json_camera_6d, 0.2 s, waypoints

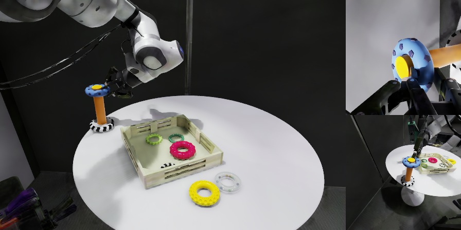R -263 -96 912, -84 37 40, 50 81 31, 29. Camera 522, 0 -88 -47
{"arm": {"position": [-0.263, -0.096, 0.912], "rotation": [0.210, -0.453, 0.866, 0.496, 0.813, 0.305], "gripper": 0.029}}

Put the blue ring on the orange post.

{"arm": {"position": [-0.267, -0.065, 0.933], "rotation": [0.192, -0.479, 0.856, 0.499, 0.799, 0.335], "gripper": 0.007}}
